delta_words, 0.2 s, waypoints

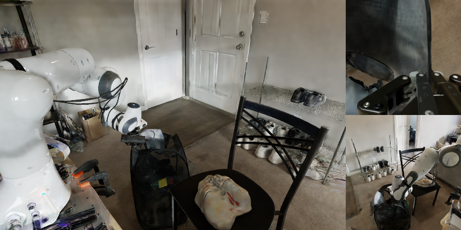R -286 771 1097, -16 97 20, -99 -14 -9, 5. Camera 567, -1 44 90, 100 3 0

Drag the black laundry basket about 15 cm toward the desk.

R left 30 up 10 near 60 tipnear 1 ccw 4 tipleft 1 close 5
